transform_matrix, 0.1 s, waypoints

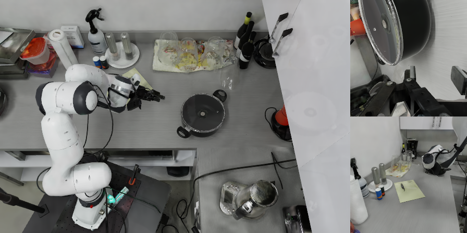R 589 -99 136, 30 -78 -55, 2 59 -81, 53. Camera -122 -452 1474, 42 16 -89, 35 -94 0
matrix: -0.954 0.023 0.298 0.589 -0.229 0.587 -0.777 -0.099 -0.193 -0.809 -0.555 0.136; gripper: 0.053

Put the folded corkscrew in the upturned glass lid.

matrix: -0.965 0.101 0.242 0.604 -0.095 0.726 -0.681 -0.054 -0.244 -0.681 -0.691 0.134; gripper: 0.052
